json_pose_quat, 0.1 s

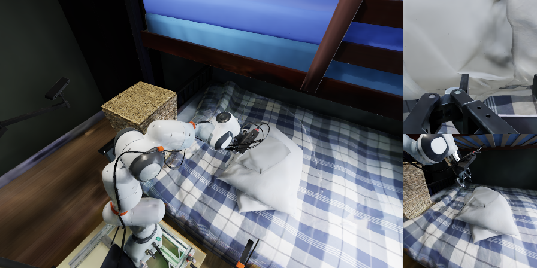R 626 -226 396, 41 -26 -88, -87 18 -46, 71. Camera -107 -417 1258, 58 38 -72, 56 -83 0
{"arm": {"position": [0.626, -0.226, 0.396], "rotation": [0.085, -0.595, 0.764, -0.234], "gripper": 0.071}}

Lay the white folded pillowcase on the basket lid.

{"arm": {"position": [0.620, -0.244, 0.359], "rotation": [0.053, -0.620, 0.749, -0.226], "gripper": 0.070}}
